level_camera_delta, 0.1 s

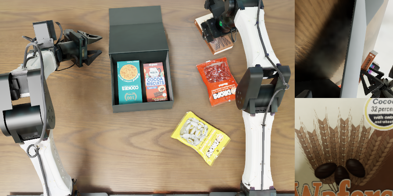R 248 850 537, -12 96 24, 92 2 39, 73. L -151 828 473, 76 46 47, 13 -81 58, 48. Camera 903, 1 95 33, 100 -2 0

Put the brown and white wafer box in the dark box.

R494468499504502500459 L500500500500500500501
